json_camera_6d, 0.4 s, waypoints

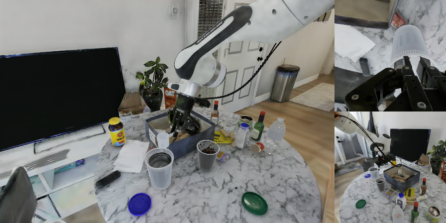R 29 91 679, -32 93 17, 65 34 -68, 15. Camera 589, -3 -89 -46
{"arm": {"position": [0.029, 0.091, 0.679], "rotation": [0.689, 0.105, 0.717, 0.652, 0.343, -0.677], "gripper": 0.015}}

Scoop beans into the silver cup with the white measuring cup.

{"arm": {"position": [0.031, 0.091, 0.678], "rotation": [0.690, 0.103, 0.717, 0.651, 0.345, -0.676], "gripper": 0.000}}
